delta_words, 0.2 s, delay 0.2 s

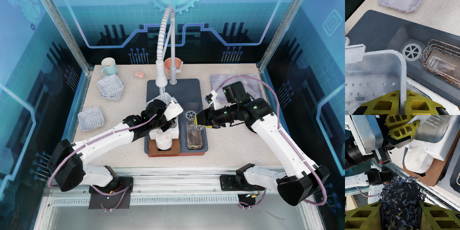R 97 666 351, -79 62 5, 61 76 21, 31. L -7 755 439, 53 62 58, 55 27 -79, 3. Camera 940, -1 86 50, 100 1 0

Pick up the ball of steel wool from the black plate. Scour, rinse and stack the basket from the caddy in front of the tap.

R right 0 tipaway 0 close 30 L left 2 down 6 near 5 tipnear 1 cw 2 tipleft 2 close 3
